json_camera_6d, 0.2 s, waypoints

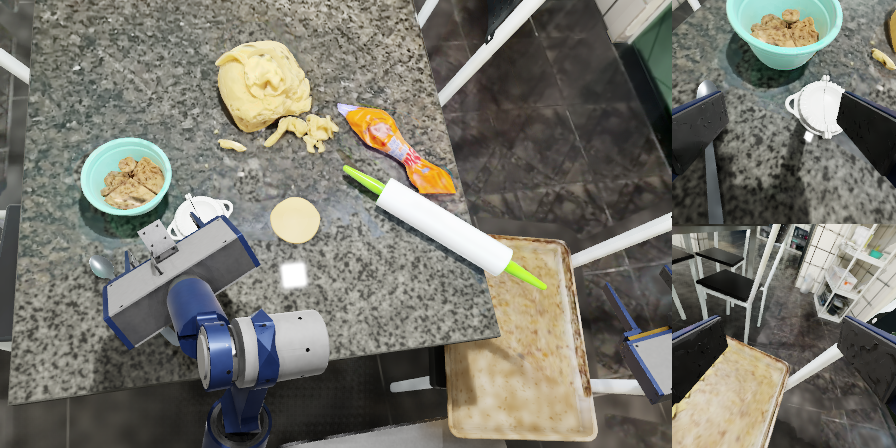R 492 98 785, -19 -75 63, 95 -30 -6, 86. L -224 23 636, -43 -26 87, 81 -53 24, 86. Camera 695, 13 -36 -92
{"right": {"position": [0.492, 0.098, 0.785], "rotation": [-0.230, -0.587, -0.776, 0.954, -0.296, -0.059], "gripper": 0.086}, "left": {"position": [-0.224, 0.023, 0.636], "rotation": [-0.398, -0.805, -0.439, 0.811, -0.533, 0.243], "gripper": 0.086}}

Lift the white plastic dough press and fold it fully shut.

{"right": {"position": [0.493, 0.100, 0.787], "rotation": [-0.230, -0.588, -0.775, 0.954, -0.295, -0.059], "gripper": 0.086}, "left": {"position": [-0.188, 0.001, 0.668], "rotation": [-0.292, -0.829, -0.478, 0.840, -0.461, 0.286], "gripper": 0.086}}
